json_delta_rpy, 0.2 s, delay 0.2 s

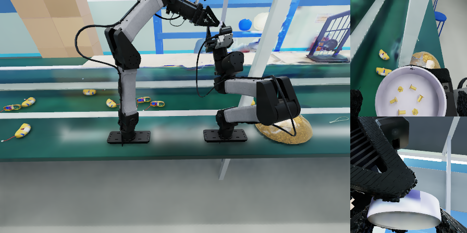R 211 -164 441, 60 18 78, 7 -98 17, 57. L 213 -155 451, -3 -91 -41, -98 -5 18, 89. Camera -525 2 587, 76 1 -65, -1 -100 -2

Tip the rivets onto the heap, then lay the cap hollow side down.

{"right": {"position": {"x": -4.0, "y": -10.8, "z": 3.5}, "rotation": {"roll": -0.1, "pitch": -0.9, "yaw": -1.5}, "grip": 0.50}, "left": {"position": {"x": -0.6, "y": 41.3, "z": -7.6}, "rotation": {"roll": 2.2, "pitch": -0.3, "yaw": 4.1}}}
